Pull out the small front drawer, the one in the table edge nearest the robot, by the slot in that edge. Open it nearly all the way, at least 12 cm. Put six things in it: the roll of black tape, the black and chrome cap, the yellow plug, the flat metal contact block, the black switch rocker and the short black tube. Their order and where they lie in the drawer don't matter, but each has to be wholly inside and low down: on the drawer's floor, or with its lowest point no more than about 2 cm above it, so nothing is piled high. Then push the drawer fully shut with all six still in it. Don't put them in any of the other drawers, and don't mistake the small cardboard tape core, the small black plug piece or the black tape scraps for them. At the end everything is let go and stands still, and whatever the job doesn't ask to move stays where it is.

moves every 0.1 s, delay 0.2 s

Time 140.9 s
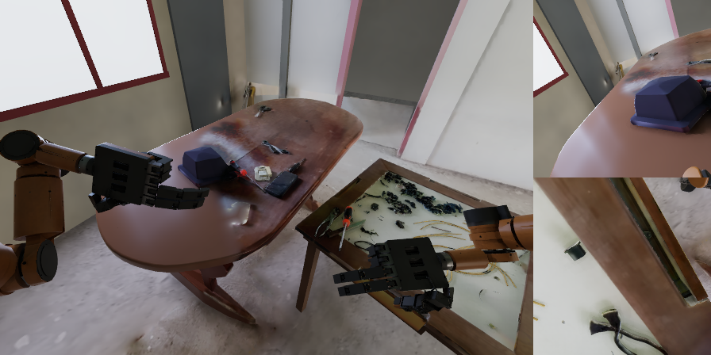C537 R586662335494599515585513449150e680575313 L423609385502553585595473515151e370617323 E500537

hold
hold
hold
hold
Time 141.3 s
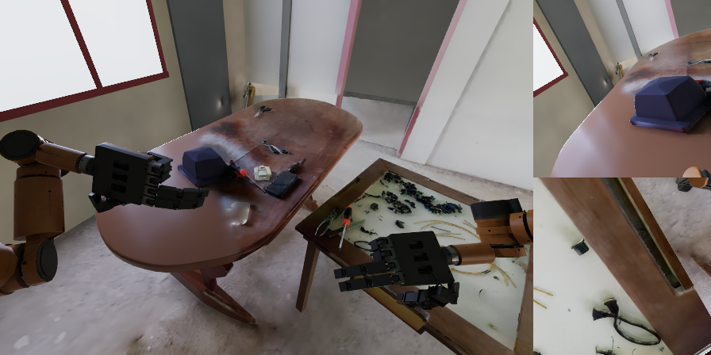C537 R585660335494599516585514449150e682572312 L423609385502553585595473515151e370617322 E500537

hold
hold
hold
hold
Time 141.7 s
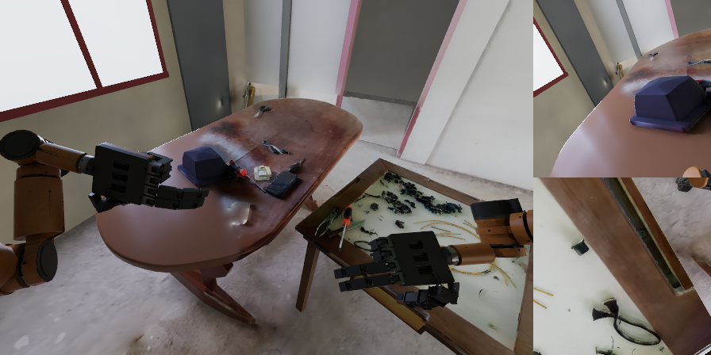C537 R585660335494599516585514449150e682572312 L423609385502553585595473515151e370617322 E500537

hold
hold
hold
hold
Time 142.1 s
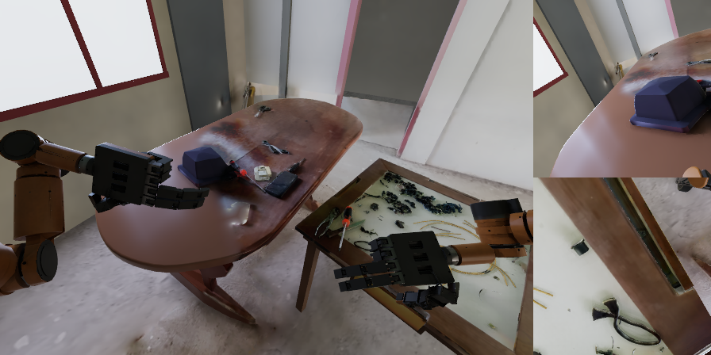C537 R585660335494599516585514449150e682572312 L423609385502553585595473515151e370617322 E500537

hold
hold
hold
hold
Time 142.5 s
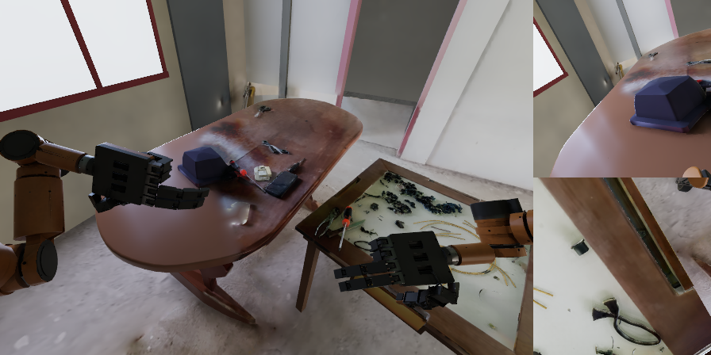C537 R585660335494599516585514449150e682572312 L423609385502553585595473515151e370617322 E500537

done
